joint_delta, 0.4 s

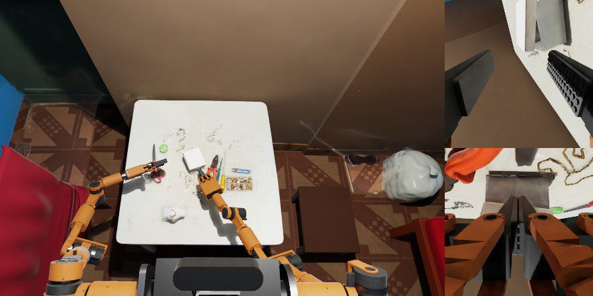R joints 117 -111 -98 -29 20 2 142, 562 90 59, 76 39 -51, -46 89 0, 0. L joints -102 -73 106 -48 66 -56 48, 580 267 138, 47 -83 -30, 15 41 -90, 53. Camera 29 6 1496, 42 -2 -91, 0 -100 2

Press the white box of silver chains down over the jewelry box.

R436500515399488544477546 L500500500500500500500502
